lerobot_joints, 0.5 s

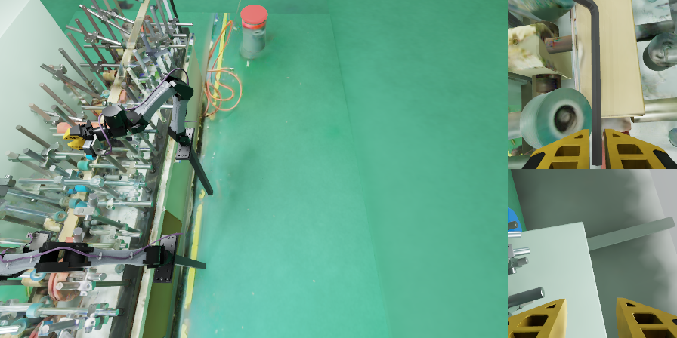R joints 48 63 49 29 18 -85, 289 -64 1287, 85 47 24, -12 -27 96, 28. L joints 7 136 120 -71 34 102, 481 274 955, 10 -55 -83, -98 6 -17, 6. Camera -406 389 2034, 1 -42 -91, -100 -2 0
{"right_j1.pos": 48.5, "right_j2.pos": 62.8, "right_j3.pos": 49.0, "right_j4.pos": 28.7, "right_j5.pos": 18.4, "right_j6.pos": -84.8, "right_grip.pos": 30, "left_j1.pos": 7.0, "left_j2.pos": 136.5, "left_j3.pos": 120.5, "left_j4.pos": -71.4, "left_j5.pos": 33.8, "left_j6.pos": 102.4, "left_grip.pos": 6}

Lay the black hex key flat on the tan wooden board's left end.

{"right_j1.pos": 48.5, "right_j2.pos": 62.8, "right_j3.pos": 49.0, "right_j4.pos": 28.7, "right_j5.pos": 18.4, "right_j6.pos": -84.8, "right_grip.pos": 30, "left_j1.pos": 8.6, "left_j2.pos": 139.9, "left_j3.pos": 118.8, "left_j4.pos": -72.8, "left_j5.pos": 37.2, "left_j6.pos": 102.0, "left_grip.pos": 0}
